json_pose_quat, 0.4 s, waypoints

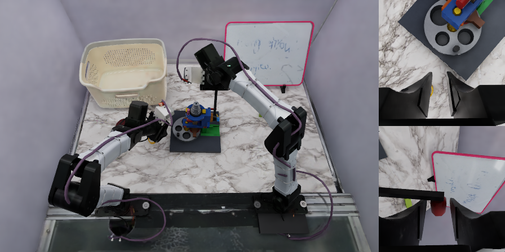R 442 -85 242, 64 -2 -77, 77 -2 64, 41. L 291 151 87, 48 -59 -65, -77 -64 2, 27. Camera -168 55 940, 49 -1 -87, -1 -100 1
{"right": {"position": [0.442, -0.085, 0.242], "rotation": [0.245, 0.674, 0.657, 0.233], "gripper": 0.041}, "left": {"position": [0.291, 0.151, 0.087], "rotation": [0.186, 0.825, -0.379, 0.376], "gripper": 0.027}}

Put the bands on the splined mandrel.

{"right": {"position": [0.423, -0.086, 0.265], "rotation": [0.249, 0.676, 0.653, 0.233], "gripper": 0.042}, "left": {"position": [0.266, 0.213, 0.103], "rotation": [0.116, 0.889, -0.340, 0.285], "gripper": 0.026}}
